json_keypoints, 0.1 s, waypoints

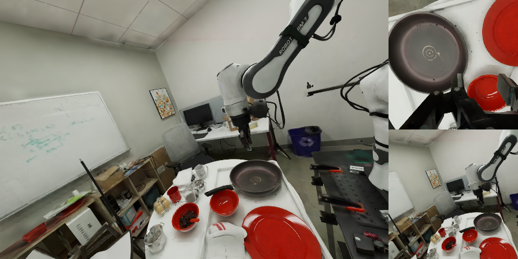R 421 78 355, 1 -13 -99, -8 99 -13, 48. Camera 255 603 625, 62 -75 -21, -77 -54 -35
{"arm": {"points": [419.6, 93.1, 474.3, 423.9, 44.1, 359.8, 418.4, 110.9, 351.0]}}

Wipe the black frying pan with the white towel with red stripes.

{"arm": {"points": [441.0, 125.5, 451.4, 444.9, 78.0, 336.2, 440.5, 145.3, 328.3]}}
